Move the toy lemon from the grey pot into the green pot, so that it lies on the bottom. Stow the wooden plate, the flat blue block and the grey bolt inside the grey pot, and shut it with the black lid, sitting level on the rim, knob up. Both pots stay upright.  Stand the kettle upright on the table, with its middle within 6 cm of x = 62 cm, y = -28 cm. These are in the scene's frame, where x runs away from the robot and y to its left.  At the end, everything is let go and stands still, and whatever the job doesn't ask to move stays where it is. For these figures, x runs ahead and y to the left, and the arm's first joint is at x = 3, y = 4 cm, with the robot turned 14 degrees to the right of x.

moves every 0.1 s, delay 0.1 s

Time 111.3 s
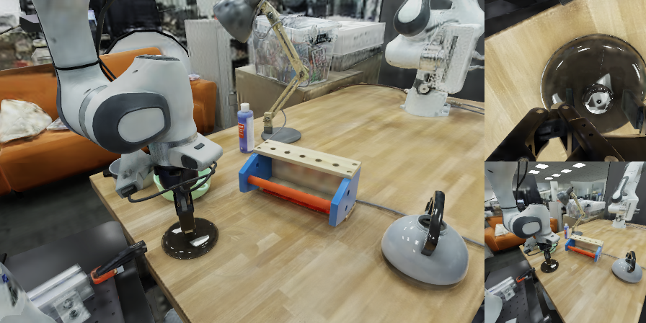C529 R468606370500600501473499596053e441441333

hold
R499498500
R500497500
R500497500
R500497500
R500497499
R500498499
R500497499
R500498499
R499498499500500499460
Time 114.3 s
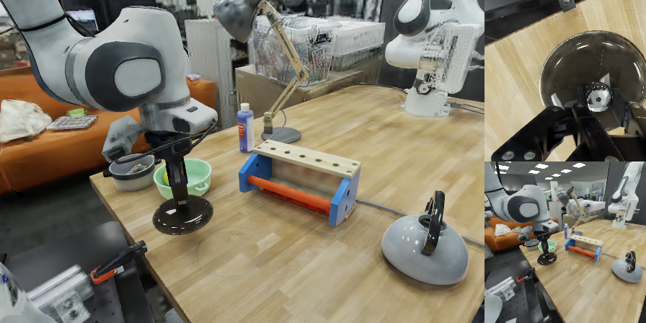C529 R467590370500600500473500596031e429432315

R502501501
R502501501
R502501501
R493498513
R484494524
R474491534
R475493531
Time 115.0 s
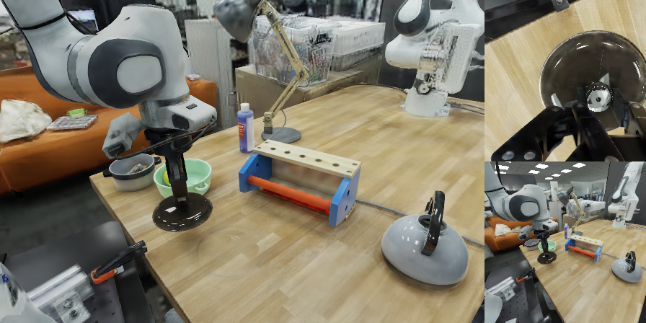C529 R466589373500600500474500596031e429432315

R473493532
R473493532
R470493536
R475495529
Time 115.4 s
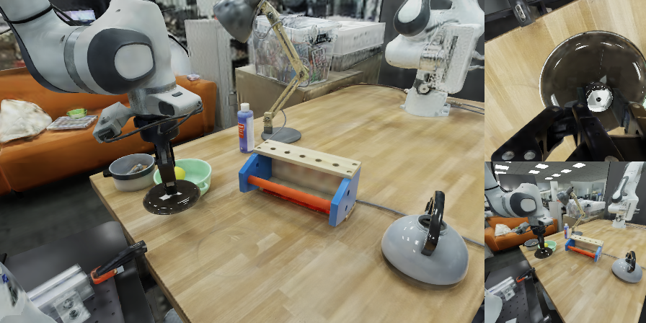C529 R459586383501600500473500596031e427433316

R474496531
R473497532
R470497537
R474498530
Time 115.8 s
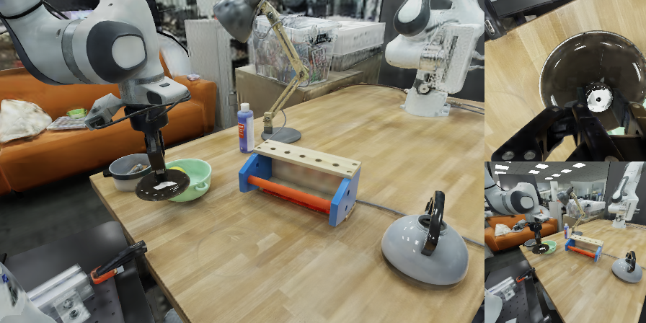C529 R452584392501600500473500596031e426433319

R473500532
R472502533
R469502537
R474502531
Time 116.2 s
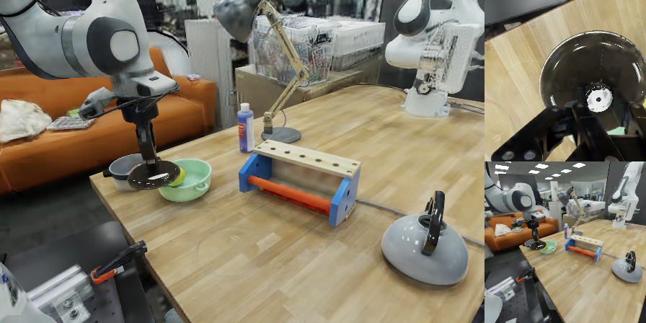C529 R444583402501600500473500596031e425434323

R473504532
R472505533
R470505536
R473505531
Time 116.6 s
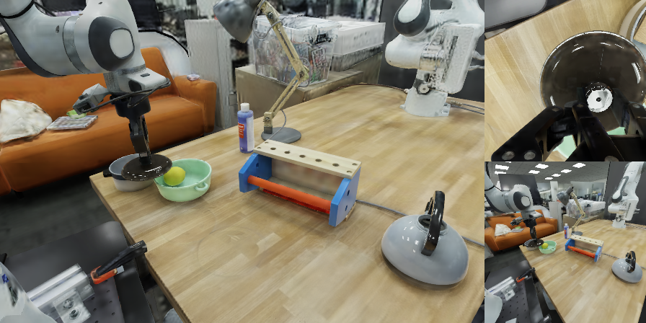C529 R437583411501600500473500596031e425436329

R475505528
R478506525
R480505522
R482505519
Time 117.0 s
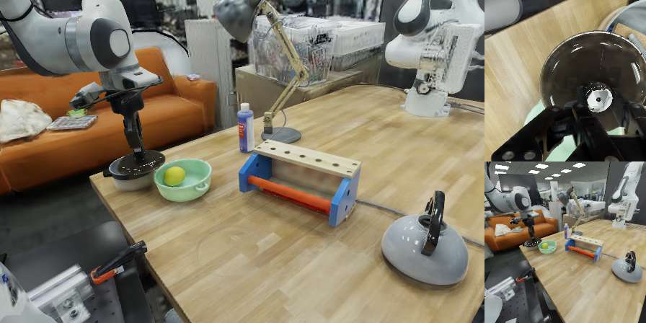C529 R431584419501600500473500596031e425438334

R483504516
R485503513
R486503511
R487503510
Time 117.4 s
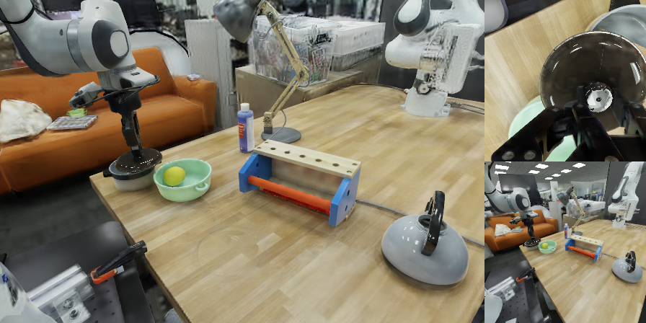C529 R428585424501600500474500596031e424440338

R488502509
R487502509
R489502507
R490502505
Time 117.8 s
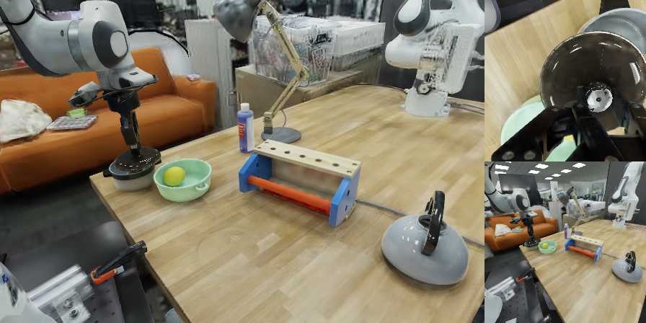C529 R427585426501600500474500596031e424441340

R492502502
R493501501
R493501501
R493500501
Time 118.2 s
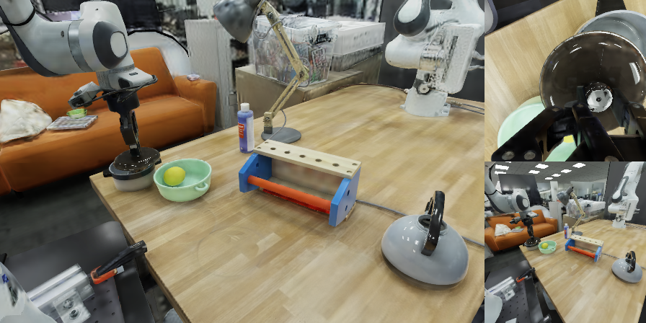C529 R426585427501600500473500596031e424441340

R495500500
R498500500
hold
hold
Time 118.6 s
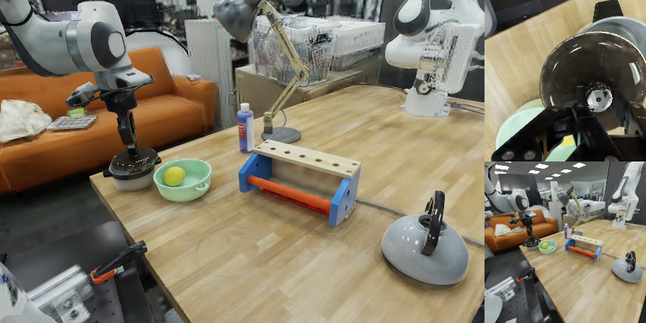C529 R424585427500600500473500596031e424442341

hold
R494503505
R489506510
R486507513
R485508514
R488507512
R493508509
